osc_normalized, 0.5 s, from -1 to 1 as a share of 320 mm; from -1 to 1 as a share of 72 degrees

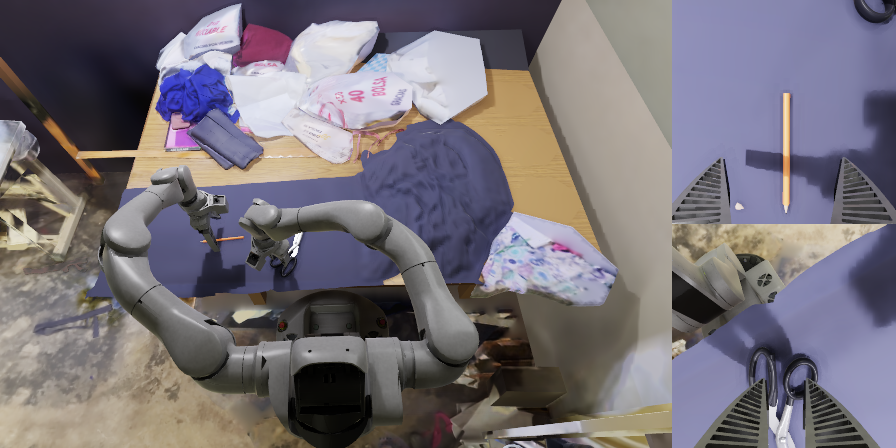R 433 172 51, 9 -5 -99, 51 86 0, 39. L 544 400 49, 1 -8 -100, -100 -10 0, 119. Camera -133 -15 1285, 49 -1 -87, -2 -100 -1

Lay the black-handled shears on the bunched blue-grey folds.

[0.001, -0.004, -0.020, 0.000, 0.002, -0.001, 0.32, 0.000, 0.000, 0.000, 0.000, 0.000, 0.000, -0.99]
